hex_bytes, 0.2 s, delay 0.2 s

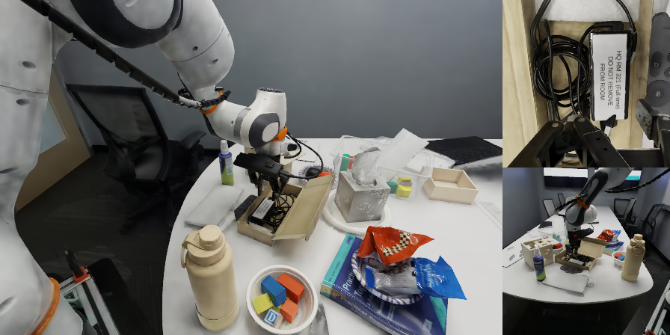R 37 512 644, -3 100 -1, -86 -2 51, 49. Camera 587, -2 53 85, 100 3 0

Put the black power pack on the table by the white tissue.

80080080080A8007F972C
